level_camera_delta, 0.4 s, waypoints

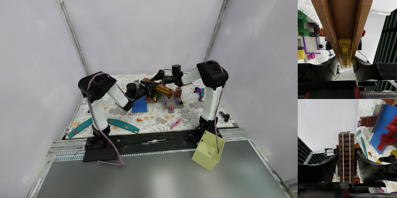R 23 516 701, -99 11 0, 11 99 -3, 66. L 55 511 659, 74 -6 67, -11 -99 4, 48. Camera 707, 0 69 73, 100 0 0

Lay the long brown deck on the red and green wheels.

R500500500500500500460 L500500499500502501457
